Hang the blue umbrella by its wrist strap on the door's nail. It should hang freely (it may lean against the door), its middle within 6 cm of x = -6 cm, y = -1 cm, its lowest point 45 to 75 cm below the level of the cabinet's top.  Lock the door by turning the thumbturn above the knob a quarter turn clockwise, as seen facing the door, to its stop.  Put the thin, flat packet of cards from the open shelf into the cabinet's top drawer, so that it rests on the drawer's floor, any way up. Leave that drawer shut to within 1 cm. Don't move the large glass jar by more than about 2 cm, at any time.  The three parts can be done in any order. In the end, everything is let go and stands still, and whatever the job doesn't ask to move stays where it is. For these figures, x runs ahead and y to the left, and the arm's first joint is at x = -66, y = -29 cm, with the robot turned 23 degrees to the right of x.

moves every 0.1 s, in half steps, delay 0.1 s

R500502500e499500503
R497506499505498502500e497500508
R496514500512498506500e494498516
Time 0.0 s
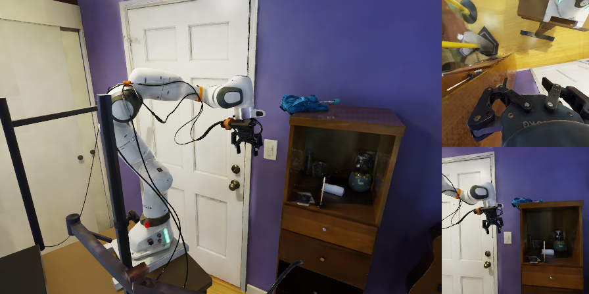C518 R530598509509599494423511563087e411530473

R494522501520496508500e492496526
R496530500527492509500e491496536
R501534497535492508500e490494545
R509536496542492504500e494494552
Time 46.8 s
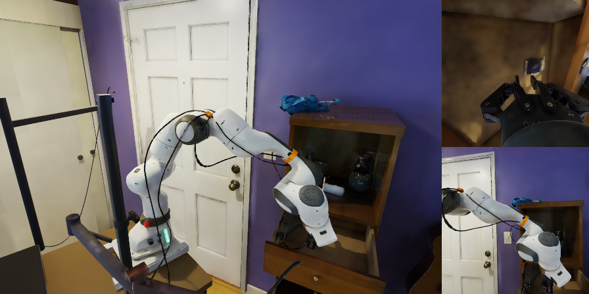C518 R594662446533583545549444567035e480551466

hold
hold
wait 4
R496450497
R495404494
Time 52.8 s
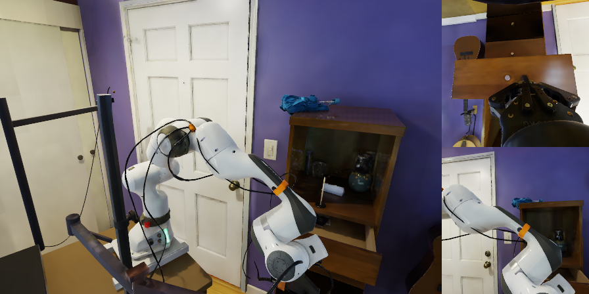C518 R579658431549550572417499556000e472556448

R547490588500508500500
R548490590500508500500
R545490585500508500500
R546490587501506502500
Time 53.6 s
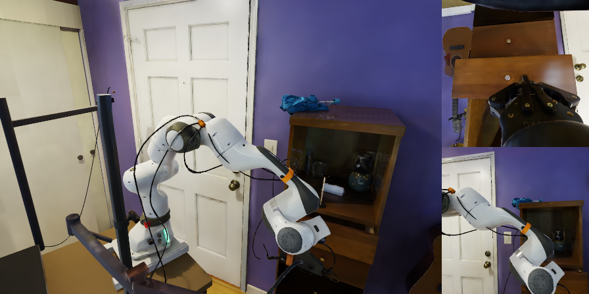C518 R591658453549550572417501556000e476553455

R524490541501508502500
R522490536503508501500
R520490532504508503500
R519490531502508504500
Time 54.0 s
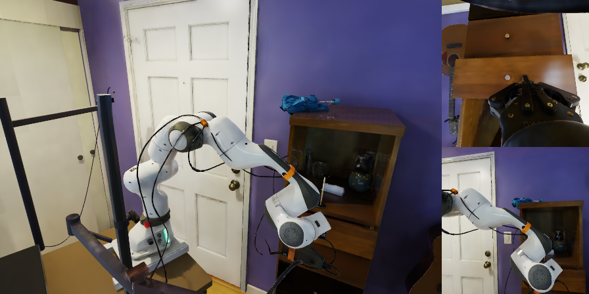C518 R594658459549550571417501556000e477553457

R518490529502508504500
R518490529501508502500
R519488531501508502500
R518488527503508501500
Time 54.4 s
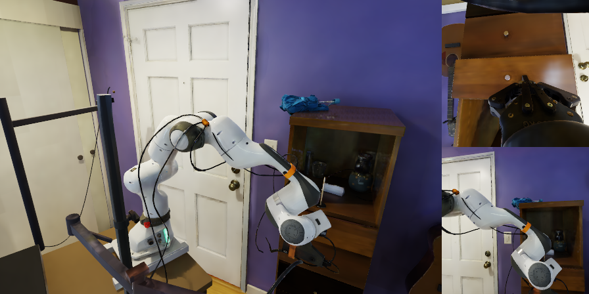C518 R595658462549550571417500556000e478553458

R515488522503508501500
R510490517503508501500
R509490514501508502500
R508490512501506502500
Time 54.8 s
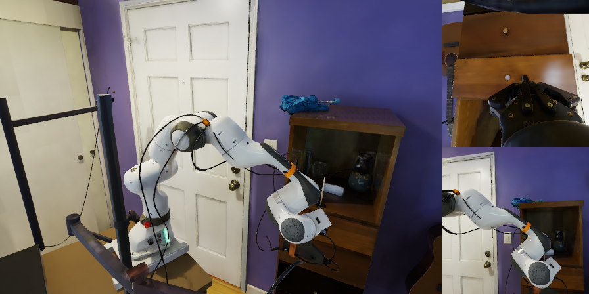C518 R596658463549550571418500557000e478553458

R508490512501506502500
R508490512501506502500
R507490510501506502500
R503490507
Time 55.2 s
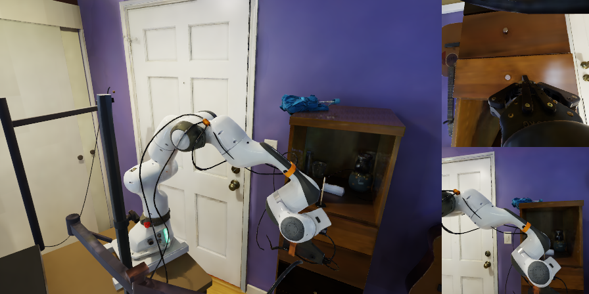C518 R597657464550550571418500558000e478553459

R502492504
R500496500
hold
hold
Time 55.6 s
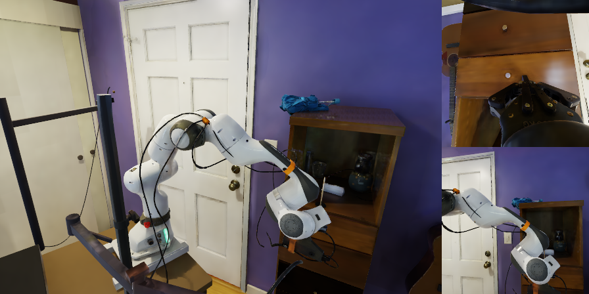C518 R597656465551550570419500559000e477552459

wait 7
R474476468
R451448439
R431418422
R417398416498500501500
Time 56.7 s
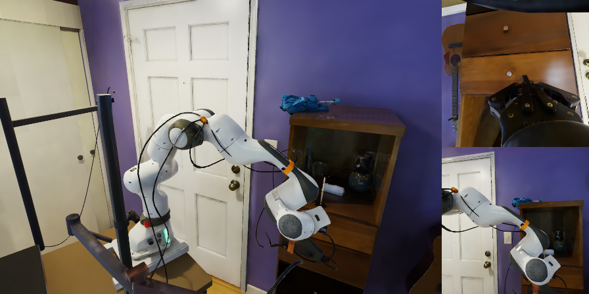C518 R595653461552549570420500560000e475550459

R419378439495504504514
R428366466495506507510
R437358495494508510516
R443352510492510511508
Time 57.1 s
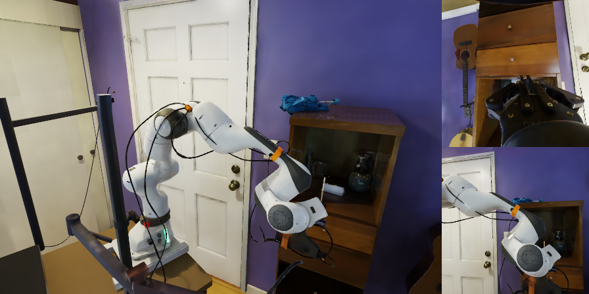C518 R587636450555549568422500563013e465542461

R443352512492512511516
R443352510492512511509
R443354505492514511516
R444356505492514511510
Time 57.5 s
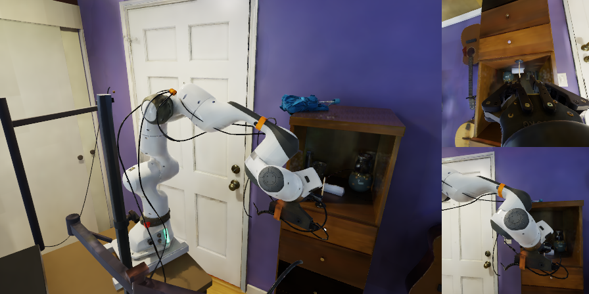C518 R583613451558552562427499568031e452533472

R445358502494514510516
R448360503494514510509
R449360500494514510515
R451360499494514510509
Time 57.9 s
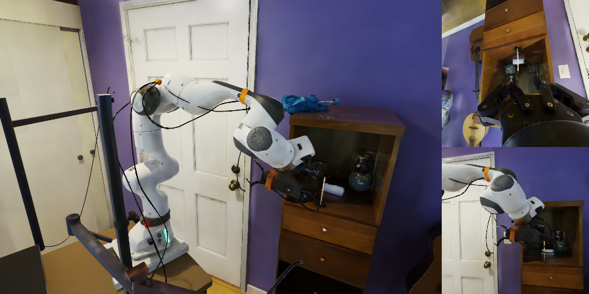C518 R577590452561556556433499574050e440529482

R452358497494514510516
R455354495494514510509
R462352494494514510515
R464352495494514510508
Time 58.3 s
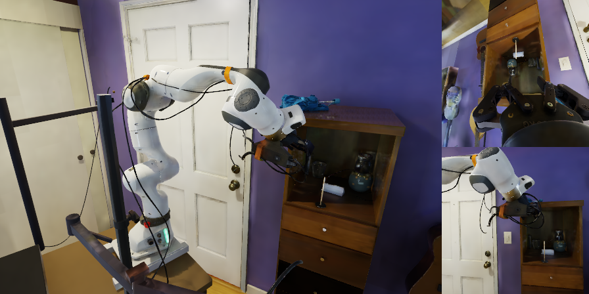C518 R571566453564559549440499580070e430527490

R470356501492516511512
R475360508493516512506
R480364523492518515509
R487368533492520515500
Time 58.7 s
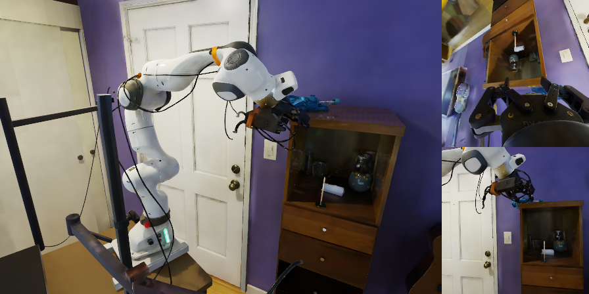C518 R567547456566562543446499584083e426527495

R494372547491522518500
R497376555491524518500
R502380564492524520500
R504380567492526520500
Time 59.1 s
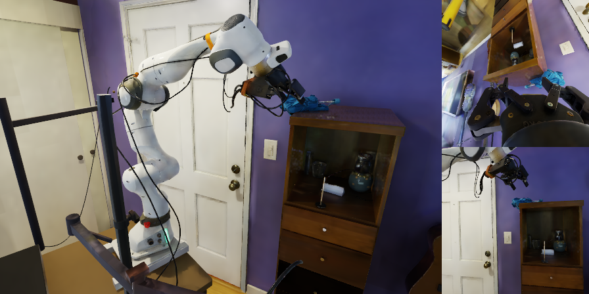C518 R565525468565569532457499590086e424527498

R506380568492528520500
R510378566491528518500
R514412533494520514500
R515444499497512508500
